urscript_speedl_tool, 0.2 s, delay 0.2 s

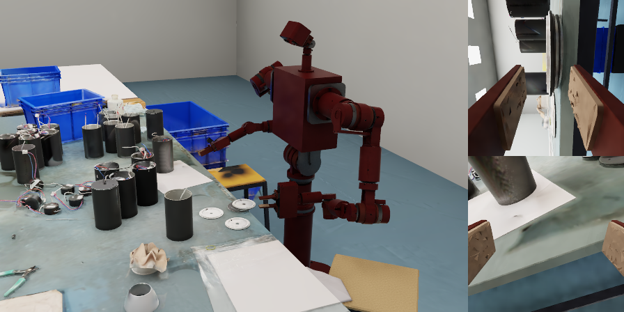R -161 802 2238, -87 38 -31, -20 31 93, 74. L 113 826 1724, -98 1 -18, 1 100 0, 28. Camera 843, 0 34 94, 100 0 0

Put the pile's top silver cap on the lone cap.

speedl(in_tool([0.000, 0.000, 0.000, 0.00, 0.00, 0.00]), a=5) # right
rq_move(0) # right
speedl(in_tool([-0.003, 0.004, 0.011, 0.00, 0.00, 0.00]), a=5) # left
rq_move(159) # left
